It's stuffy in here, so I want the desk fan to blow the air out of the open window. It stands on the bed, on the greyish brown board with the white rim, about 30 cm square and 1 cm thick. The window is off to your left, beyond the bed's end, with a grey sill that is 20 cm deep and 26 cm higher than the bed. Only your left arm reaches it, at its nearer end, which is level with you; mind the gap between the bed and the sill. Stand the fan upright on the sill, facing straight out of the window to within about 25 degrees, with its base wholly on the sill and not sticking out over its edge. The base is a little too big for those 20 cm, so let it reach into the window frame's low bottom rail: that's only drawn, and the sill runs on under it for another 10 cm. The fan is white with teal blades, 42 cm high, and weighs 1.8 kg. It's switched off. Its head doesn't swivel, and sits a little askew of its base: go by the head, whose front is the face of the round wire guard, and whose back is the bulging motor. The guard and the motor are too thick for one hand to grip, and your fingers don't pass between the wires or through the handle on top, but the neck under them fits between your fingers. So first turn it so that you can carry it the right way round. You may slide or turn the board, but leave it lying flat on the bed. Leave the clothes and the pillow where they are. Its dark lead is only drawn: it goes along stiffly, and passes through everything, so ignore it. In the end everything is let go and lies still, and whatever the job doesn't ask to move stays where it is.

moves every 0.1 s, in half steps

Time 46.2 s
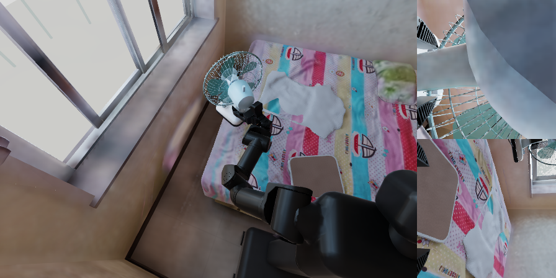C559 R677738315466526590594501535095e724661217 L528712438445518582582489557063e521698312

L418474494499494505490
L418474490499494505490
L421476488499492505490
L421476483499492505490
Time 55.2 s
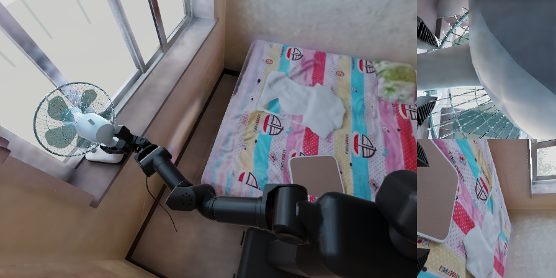C559 R677738315466526590594501535095e724661217 L363695370405518524524500597063e483671296

L500522493
L500522493
L500522493
L500520493
L501518495
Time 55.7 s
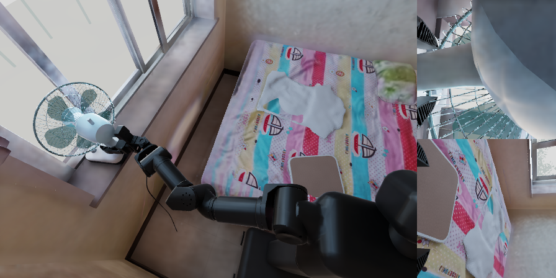C559 R677738315466526590594501535095e724661217 L363695370405517524525500597063e483671296

L501518495
L501516495
L501514495
L501514495
L502514496
L502512496
L502512496
L501510497
L501510497
L501512497
L501510497
L501510497
L501510497
L501510497
L501510497
L500504500499500498518
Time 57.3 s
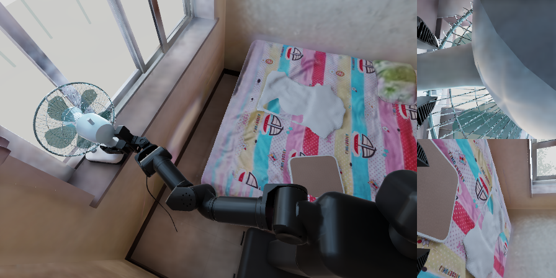C559 R677738315466526590594501535095e724661217 L363695370405518524524500597063e484671296

L501498502500500500518
L516510500503496498517
L530514499506492499509
L534518503506490499500
